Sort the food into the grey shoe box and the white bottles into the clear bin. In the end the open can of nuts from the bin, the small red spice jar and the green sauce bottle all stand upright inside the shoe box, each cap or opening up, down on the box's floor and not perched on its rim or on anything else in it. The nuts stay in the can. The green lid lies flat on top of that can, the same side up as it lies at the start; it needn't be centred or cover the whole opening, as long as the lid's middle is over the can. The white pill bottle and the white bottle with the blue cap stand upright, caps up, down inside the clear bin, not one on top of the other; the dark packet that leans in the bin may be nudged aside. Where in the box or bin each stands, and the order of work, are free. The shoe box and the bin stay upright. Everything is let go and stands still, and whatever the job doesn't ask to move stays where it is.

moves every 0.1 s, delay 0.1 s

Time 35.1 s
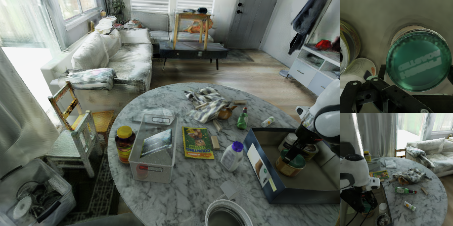C539 R632634351500600500422501438088e644485271

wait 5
R500493500
R500487500
R500476500
R500465500
R490459497498502500466
R479456495497504500466
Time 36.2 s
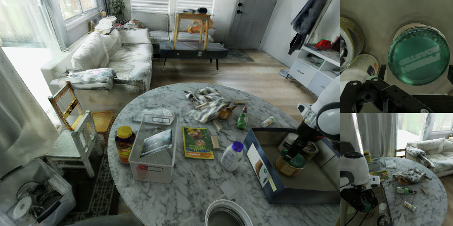C539 R632628352500600502422501438085e645484267

R466461494495507500469
R458468493494509500479
R455474493493511500488
R453480494492513500500
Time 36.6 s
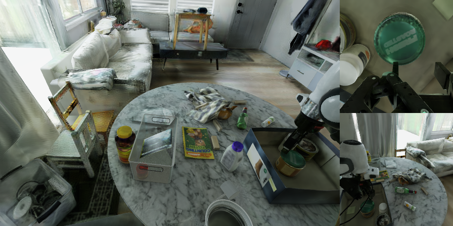C539 R621619351500600499417500444054e645482261

R452482494492515501500
R450484495491516501500
R448487495490516502500
R446490496490517502500
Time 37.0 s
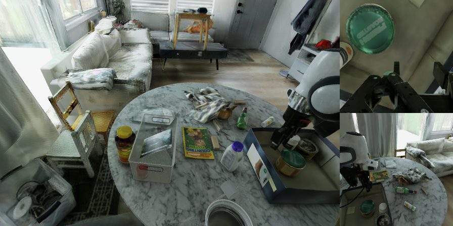C539 R608614350500600495410498457054e643482262

R446492496489516502500
R445493496489516502500
R445494496489517502500
R445494496489516502500
